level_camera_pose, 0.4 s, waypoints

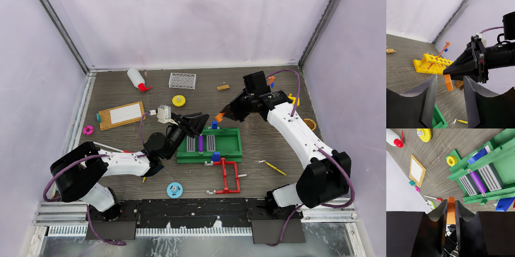R 97 736 492, -37 78 50, 57 62 -54, 11. L 6 693 452, 56 -24 79, 54 -63 -56, 39. Camera 950, -3 87 50, 100 3 0
R524684373463578550557562446011 L502673363556476579554437444039

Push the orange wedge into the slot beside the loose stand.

R519673377461568562541574446000 L502673363556476579554437444038
